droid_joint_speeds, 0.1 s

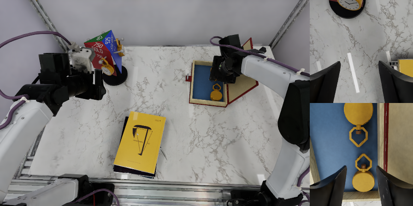R joints 13 119 90 -32 12 21, 475 -209 65, 52 -8 -85, -17 -98 -2, 51. L joints -1 71 58 -31 8 8, 340 285 185, 71 -15 -69, -20 -98 1, 66. Camera -3 24 704, 48 7 -87, 5 -100 -5

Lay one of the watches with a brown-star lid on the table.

[0.00, 0.05, -0.05, 0.09, 0.00, 0.00, 0.43, -0.03, -0.45, -0.46, -0.03, 0.10, 0.12, 0.24]
